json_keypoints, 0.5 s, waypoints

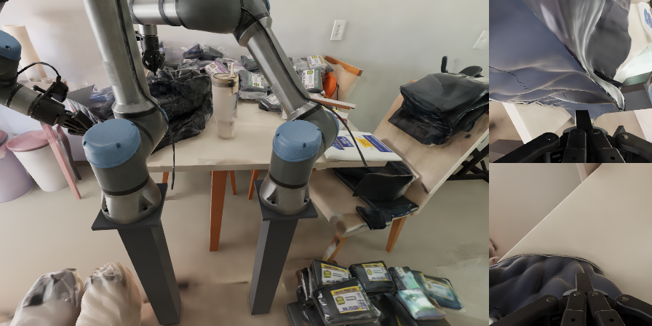R 662 266 179, 3 6 -100, 75 -66 -1, 0. L 225 362 108, 9 -79 -61, -42 -58 70, 0. Camera -474 -13 497, 80 -13 -59, -12 -99 6
{"right": {"points": [658.3, 259.1, 298.3, 654.7, 272.4, 178.7, 669.6, 259.1, 178.4]}, "left": {"points": [213.9, 456.7, 181.1, 221.0, 356.0, 115.5, 229.4, 367.7, 101.5]}}

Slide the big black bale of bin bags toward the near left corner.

{"right": {"points": [664.4, 246.3, 299.6, 661.3, 258.7, 179.8, 676.4, 245.0, 179.7]}, "left": {"points": [219.9, 450.3, 182.1, 226.8, 349.0, 117.4, 235.3, 360.5, 103.3]}}
